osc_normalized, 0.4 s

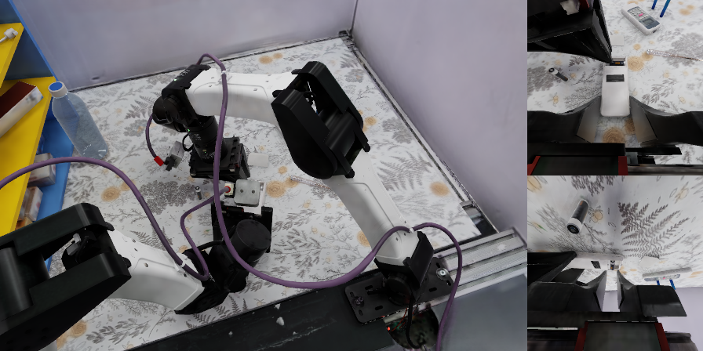R 307 -88 48, -8 -16 -98, 92 -39 -1, 20. L 223 -74 22, 84 -39 -37, -42 -91 1, 55. Camera -137 3 702, 55 -17 -82, -31 -95 0

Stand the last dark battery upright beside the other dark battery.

[0.000, 0.000, -0.056, -0.003, -0.004, 0.002, 0.54, 0.000, 0.000, 0.000, 0.000, 0.000, 0.000, 0.05]
